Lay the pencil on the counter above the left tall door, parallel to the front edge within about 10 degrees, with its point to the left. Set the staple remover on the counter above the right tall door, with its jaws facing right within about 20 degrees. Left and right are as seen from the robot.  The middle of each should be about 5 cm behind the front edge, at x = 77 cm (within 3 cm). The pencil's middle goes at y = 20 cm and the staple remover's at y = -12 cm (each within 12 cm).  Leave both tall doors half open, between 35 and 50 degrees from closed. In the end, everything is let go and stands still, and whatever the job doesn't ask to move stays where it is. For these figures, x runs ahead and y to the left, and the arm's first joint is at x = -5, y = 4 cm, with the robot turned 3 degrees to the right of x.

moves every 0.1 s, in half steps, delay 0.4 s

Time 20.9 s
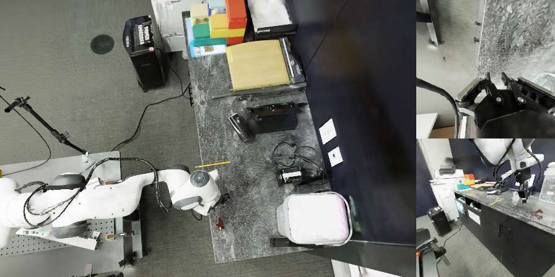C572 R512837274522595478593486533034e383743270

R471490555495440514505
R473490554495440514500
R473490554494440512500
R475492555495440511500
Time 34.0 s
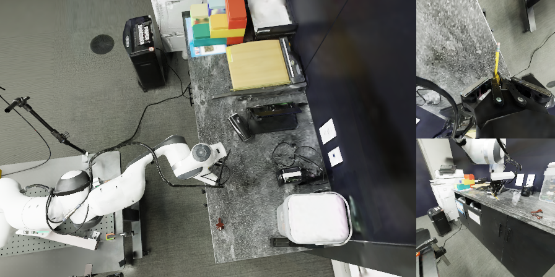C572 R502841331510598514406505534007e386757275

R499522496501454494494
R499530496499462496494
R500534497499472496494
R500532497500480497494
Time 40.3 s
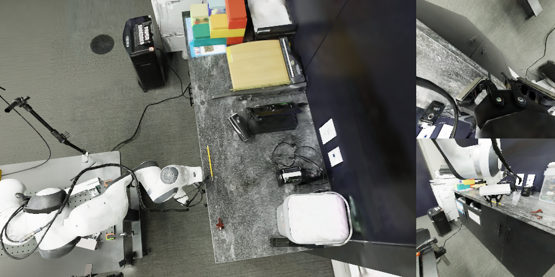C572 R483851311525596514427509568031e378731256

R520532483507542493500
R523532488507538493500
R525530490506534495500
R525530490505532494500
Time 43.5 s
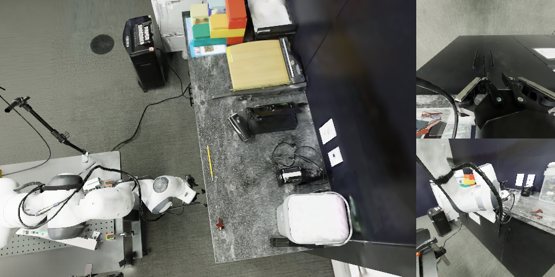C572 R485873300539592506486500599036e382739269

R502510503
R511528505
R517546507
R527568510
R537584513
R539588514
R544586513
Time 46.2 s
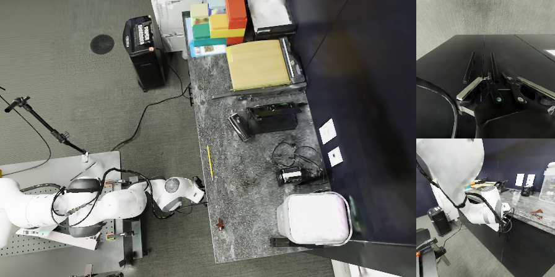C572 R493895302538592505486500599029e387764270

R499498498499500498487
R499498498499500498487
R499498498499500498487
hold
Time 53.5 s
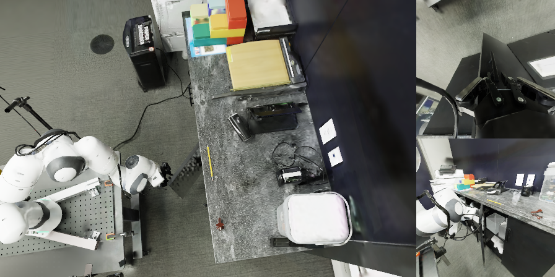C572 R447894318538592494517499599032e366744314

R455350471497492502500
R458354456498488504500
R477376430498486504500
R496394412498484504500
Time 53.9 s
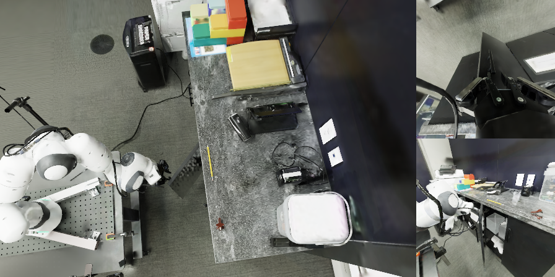C572 R445883320539592494517499599032e362735314

R514426399500484503500
R526450400500484503500
R531466406500486503500
R523476439501488502500
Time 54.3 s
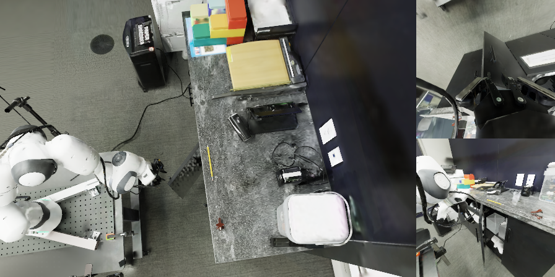C572 R442865315540592495512500599032e356720306

R531482448501486502500
R544486448500486500500
R554488441500484500500
R572496436499484498500
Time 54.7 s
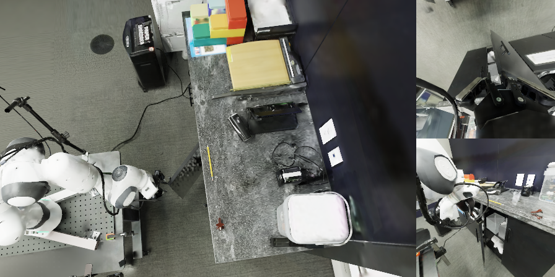C572 R446859301539592496508501600032e359713293

R582504439499484498500
R580510450498486497500
R586528465499486498505
R589542480499486498505
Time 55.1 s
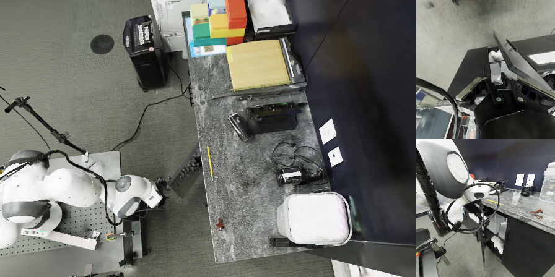C572 R451859291537593500502499600032e364713281

R593548489499486498500
R599554490500486497500
R599554490500486497500
R592550491500488497500
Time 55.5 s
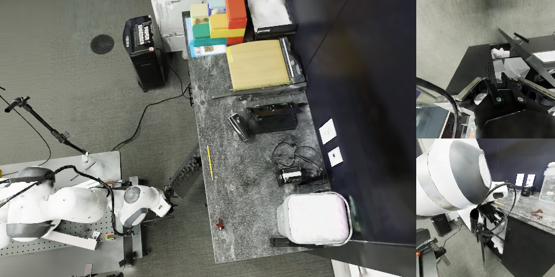C572 R461859283538593501497500600035e369717269

R577540491499490496500
R566534492499492496500
R557528494499494498500
R551524495499494498500
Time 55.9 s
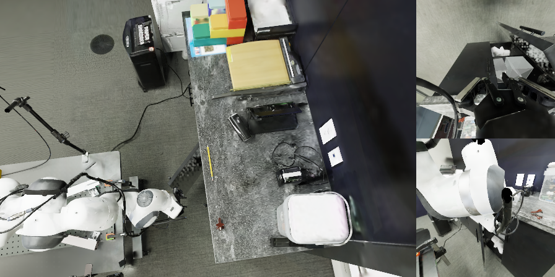C572 R472866282537593504492499600037e375725262

R547520493
R540518491
R533516491
R530516491499496498500
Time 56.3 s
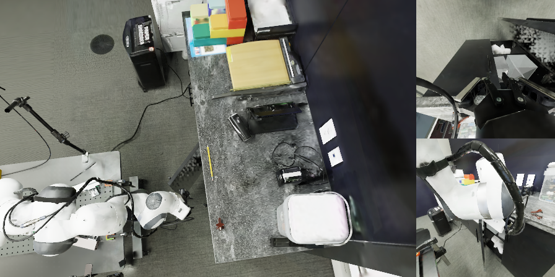C572 R479870282538593505489499599037e379733258

R529514492
R530514491
R526512491
R521510492
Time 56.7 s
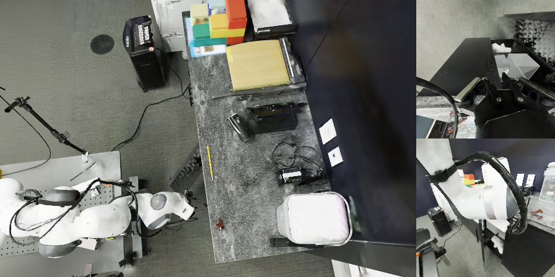C572 R483872282538592505488499599037e381737257

R517508493
R513508493
R511506492
R511506492
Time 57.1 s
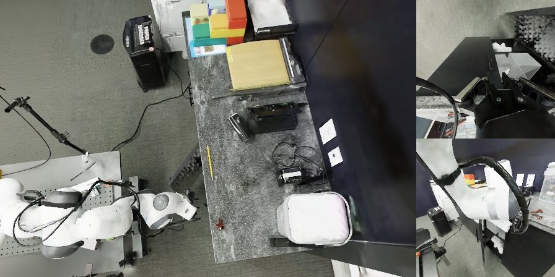C572 R486873282538592505487500599037e382739256

R510504493
R506504495
hold
hold
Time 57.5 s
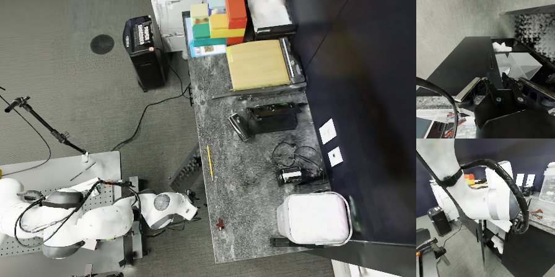C572 R486874281538592505487500599037e382740256

hold
hold
hold
hold
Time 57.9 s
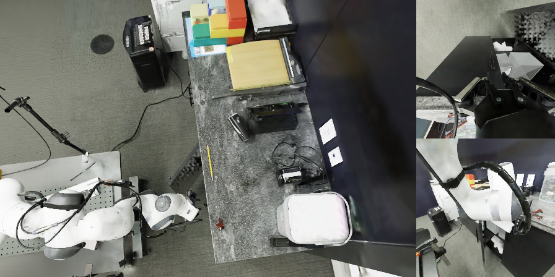C572 R488874281538592506486500599037e382741255

hold
R502504499
R504512499
R511528502
R520544503
R526562506
R533574508
R537576510
R538574512
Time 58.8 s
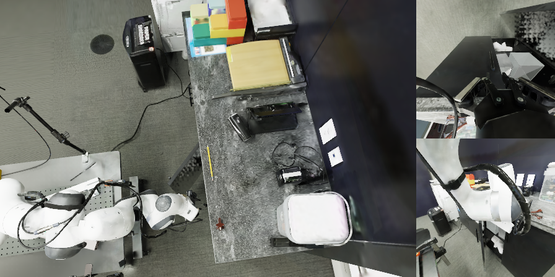C572 R488876280538592505486500599037e383743255

R537562510
R534554510
R530540508
R526532509
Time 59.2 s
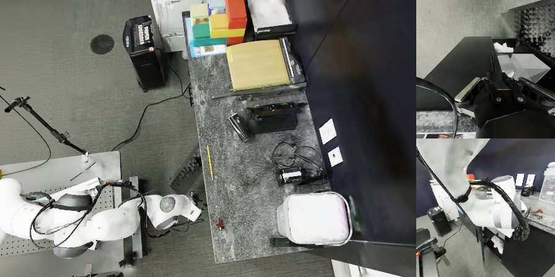C572 R491885281537593506486500599037e385752255

R520522508
R514514509
R510508507499498498492
R506506508500498500492
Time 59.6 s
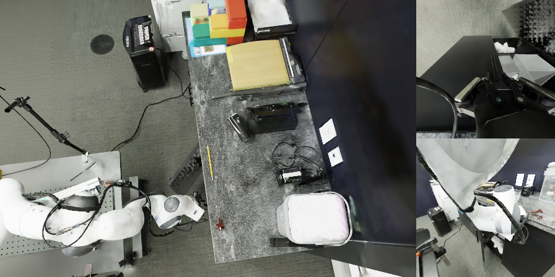C572 R494893281538592506486500599037e387761255

R505504506500498500494
R503504508
R502504506
R501504504
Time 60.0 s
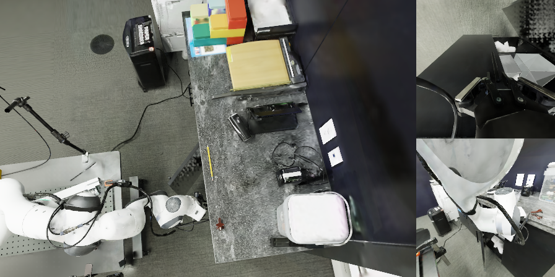C572 R495894281538592506486500599035e387764255

hold
hold
hold
hold
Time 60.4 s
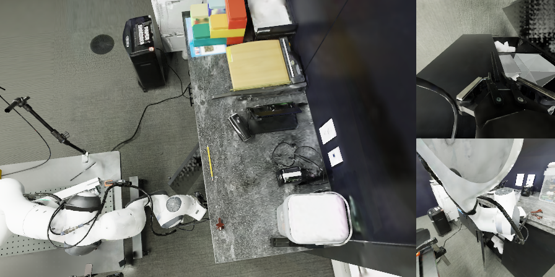C572 R496895282538592506485500599029e387765256

R500498497500500500471
R499500498500500500471
R499500498500500500474
R499500498500500500484
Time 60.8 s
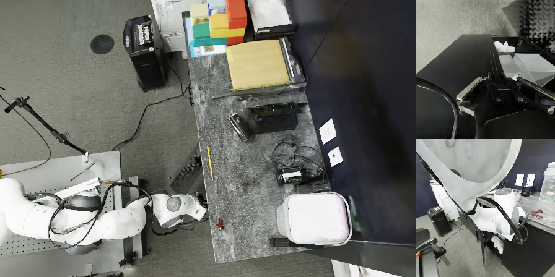C572 R496895282538592506485500599029e387765256

R499500498500500500487
R499500498500500500487
R499500498500500500487
hold
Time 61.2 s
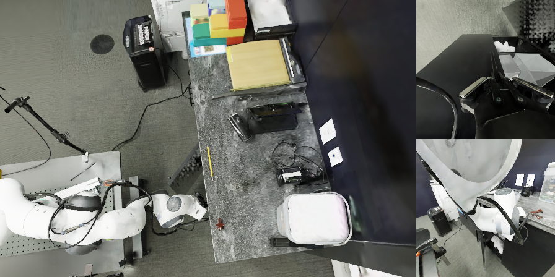C572 R496895282538592506485500599013e387765256

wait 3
R494500499
R490500497
R480500492
R470500489499498498490
R453500482497496500490
R436500477497494500490
R417500466497492502490
R402500457495492504490
R390500446496494505490
R381500438495496506490
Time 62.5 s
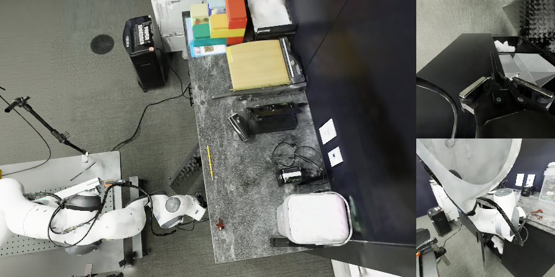C572 R495895282540592507484500599013e387764256

R380500429495498506490
R380500422495498506490
R385500415495498506490
R390498412495498506490
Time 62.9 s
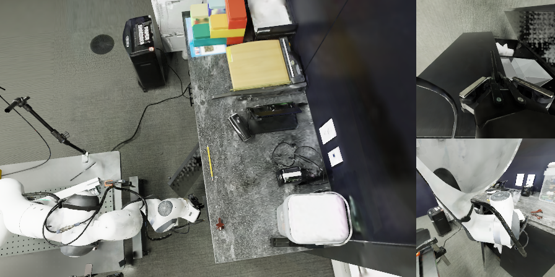C572 R488895279541591509477501597013e387759255

R399498410495500506490
R411498414495502506490
R429498425496504508490
R442498433496504505490
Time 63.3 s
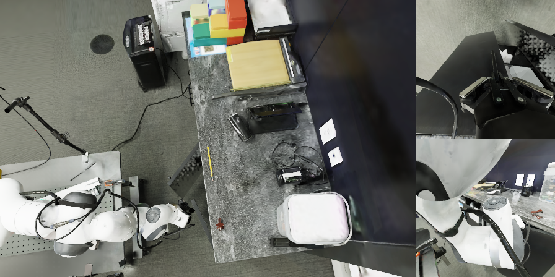C572 R477895274541591510472502596013e386753256

R451498439496504505490
R457498444
R463498452498502504490
R468496456
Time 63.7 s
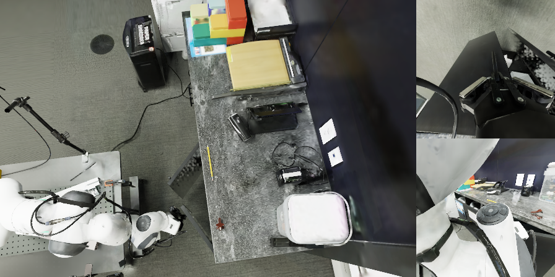C572 R466895265540591510468504595013e385750256

R470496458
R471496459
R471496459498502504490
R474496460
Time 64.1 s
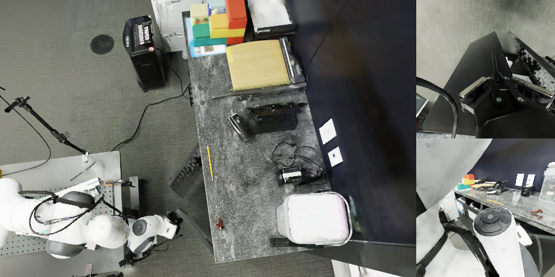C572 R462895261539591509468504595014e385748255

R475496461
R477496465
R479496468
R482496471
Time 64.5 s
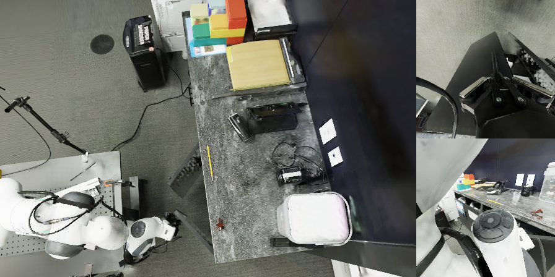C572 R460895258539592509467504594014e384748255

R483496473
R484496474
R484496474
R484496474
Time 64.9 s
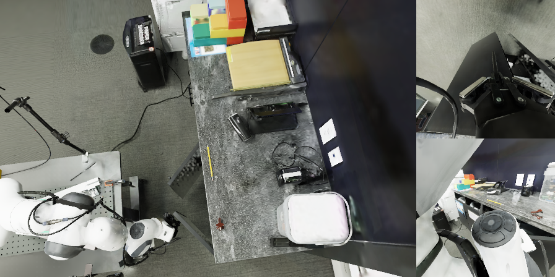C572 R459895257539592509467505594014e384748254

R484496474
R484496474
R484496474
R484496474
R484496474
R484496474
R484496474498502501515
R484496474498502501515
R485496476498500501515
R485496486501500502506
R489496498
R494494505
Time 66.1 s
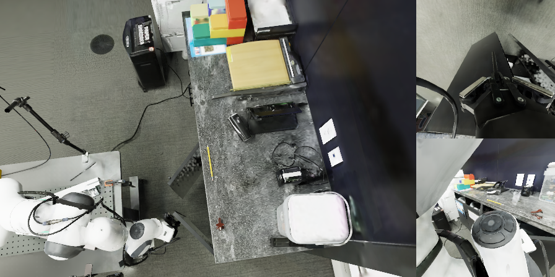C572 R458895256539592509467505594018e384748254

R496492508
R499492508
R500492510
R501492509
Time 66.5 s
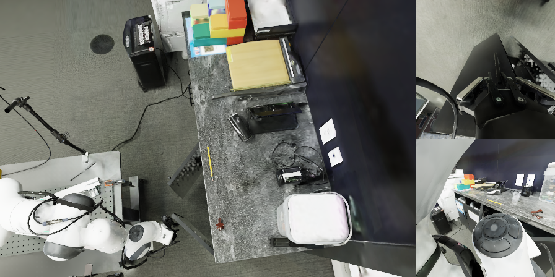C572 R457896253538592507467506594028e384747253

R500494507
R496490505
R493486500
R486470498497500500500
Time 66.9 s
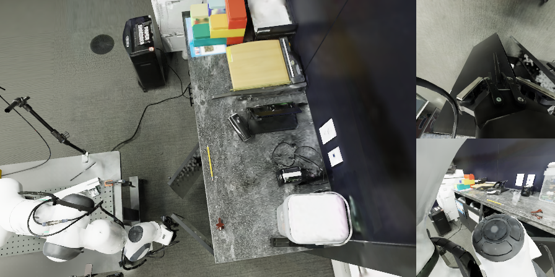C572 R457895253538592508467505594028e384747253

R479456495e488452524
R471434494492502499500
R465416496490502500500
R463400507487504499500e458396562
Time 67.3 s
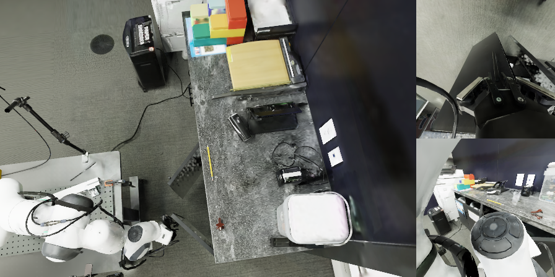C572 R456894254538592509468504594028e383746253

R463388517487504499500
R461380528484504499500
R456378532483502500500
R457378536482502503500
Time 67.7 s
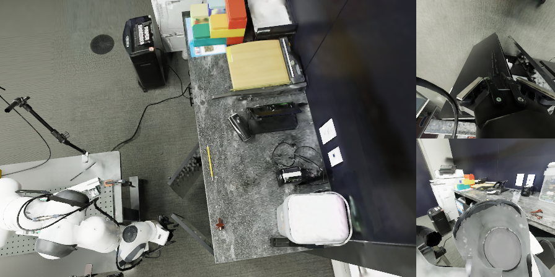C572 R453887253539592508467505594028e382740256

R459380542482502503500
R465390537487502502500
R472402533490504503500
R480426520492504503500
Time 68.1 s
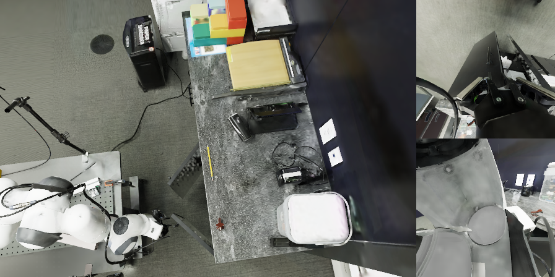C572 R449869260541591505469509595028e373723264

R485446511492504503500
R493470500494504502540
R498486494494504502540
R501496492494504502540
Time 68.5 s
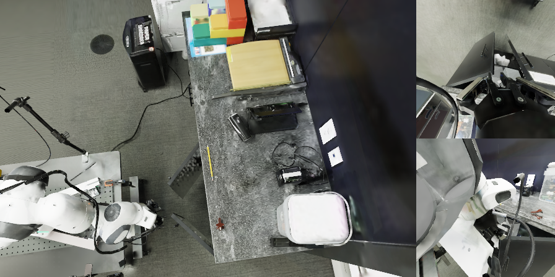C572 R445854268541591502468513594028e361709269

R506500491494504502540
R507500490494504502535
R509500489494504502526
R510498490496502501516
